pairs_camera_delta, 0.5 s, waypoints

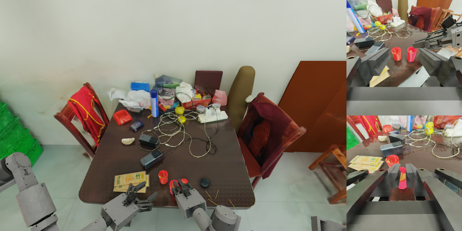R 21 330 803, -31 -10 95, 94 -21 28, 11. L -103 324 722, 57 -14 81, 77 43 -47, 60. Base. Camera 900, 0 -73 -68

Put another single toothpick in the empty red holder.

R: position x=+35 y=-8 z=-31 rotation rx=-29.4 ry=+13.4 rz=+8.7 grip=+1 | L: position x=+0 y=+0 z=+0 grip=+2
